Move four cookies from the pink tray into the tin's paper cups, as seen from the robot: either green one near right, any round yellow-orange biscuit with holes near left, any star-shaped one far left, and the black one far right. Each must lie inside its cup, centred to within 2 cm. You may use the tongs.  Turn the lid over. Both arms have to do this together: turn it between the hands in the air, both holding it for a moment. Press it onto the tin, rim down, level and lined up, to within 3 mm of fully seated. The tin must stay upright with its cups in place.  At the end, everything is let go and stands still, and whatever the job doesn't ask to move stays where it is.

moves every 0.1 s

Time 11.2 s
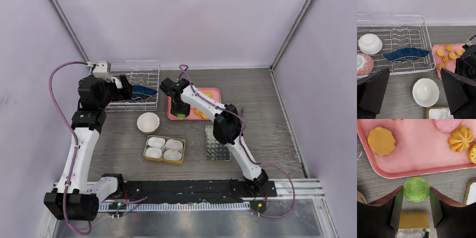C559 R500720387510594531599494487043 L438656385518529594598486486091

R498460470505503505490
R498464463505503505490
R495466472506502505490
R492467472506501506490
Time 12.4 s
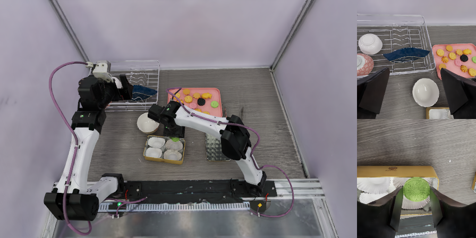C559 R492715353510595531599494487043 L438656385518529594598486486091

R497479473504503505490
R499483471504503504490
R497482473504503505490
R497482478504503505490
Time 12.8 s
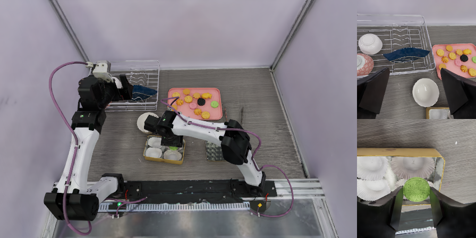C559 R490717342511595530599493487043 L438656385518529594598486486091

R499482486505503505490
R500482492505503506490
R501482495505503505490
R499481497504502506490
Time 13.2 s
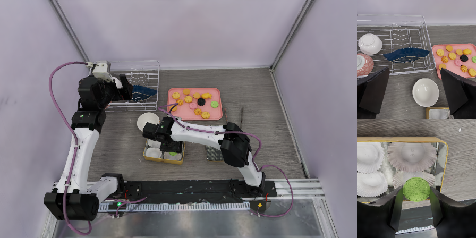C559 R490719337512594531599492486043 L438656385518529594598486486091

R498480498504502506490
R499481497504501506490
R500481496504501505490
R500480497504501505490
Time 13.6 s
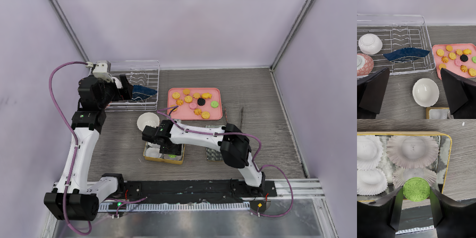C559 R489720335511594531599493485043 L438656385518529594598486486091

R499478500504501505490
R501478503504501505490
R502478505504501505490
R502478505504501505490
